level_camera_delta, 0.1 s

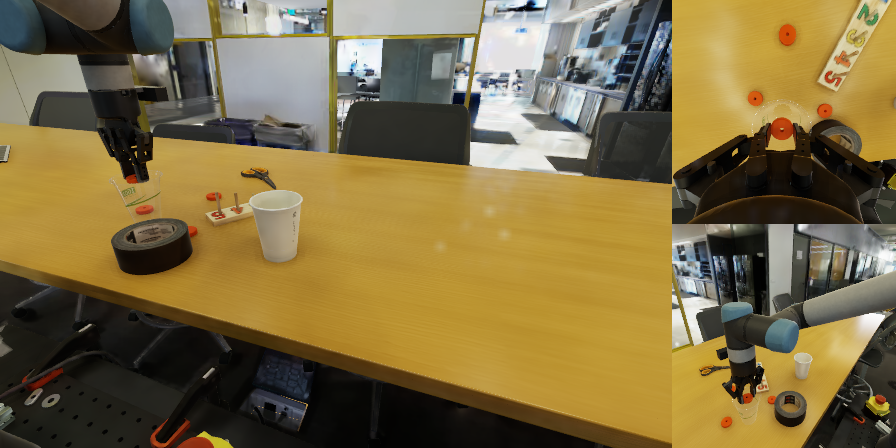R -405 205 646, 0 100 -1, 89 0 -46, 34. Camera 324, 0 44 90, 100 0 0

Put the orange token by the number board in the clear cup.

R500510500500500500466
